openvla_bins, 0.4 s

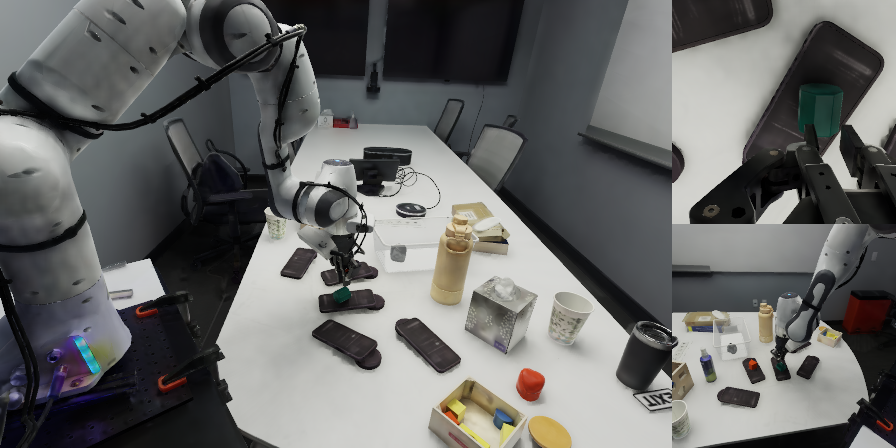R 22 157 1005, 5 88 48, -58 -36 73, 24. Camera 653, 3 -90 -43

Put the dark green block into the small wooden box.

128 128 127 128 129 128 71
